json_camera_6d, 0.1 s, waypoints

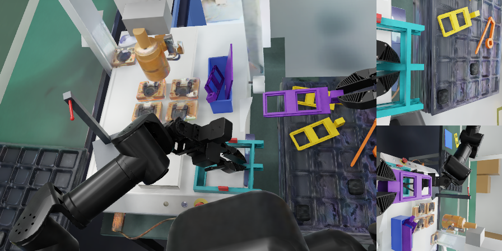R 299 -59 713, -81 22 54, 7 -89 45, 16. L 136 103 991, 76 37 53, -12 89 -45, 11. Camera 967, -18 -47 -86
{"right": {"position": [0.299, -0.059, 0.713], "rotation": [-0.581, -0.404, -0.706, 0.066, -0.889, 0.454], "gripper": 0.016}, "left": {"position": [0.136, 0.103, 0.991], "rotation": [0.636, -0.279, -0.720, -0.120, 0.885, -0.449], "gripper": 0.011}}

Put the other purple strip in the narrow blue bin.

{"right": {"position": [0.267, -0.102, 0.677], "rotation": [-0.584, -0.042, -0.811, -0.226, -0.951, 0.212], "gripper": 0.000}, "left": {"position": [0.130, 0.099, 0.995], "rotation": [0.648, -0.283, -0.707, -0.099, 0.889, -0.447], "gripper": 0.000}}
